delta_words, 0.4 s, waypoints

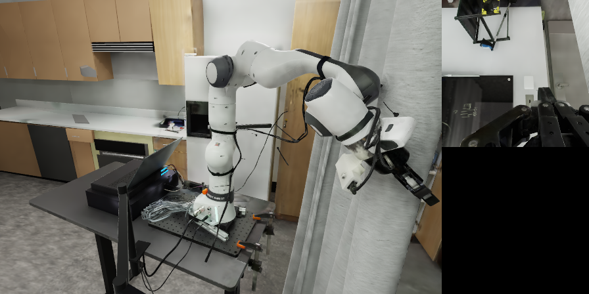R 455 301 475, 72 66 -21, 28 0 96, 0. Camera 763, 0 35 94, 100 0 0

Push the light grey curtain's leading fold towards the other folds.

R right 14 up 4 away 70 ccw 1 tipright 1 close 1
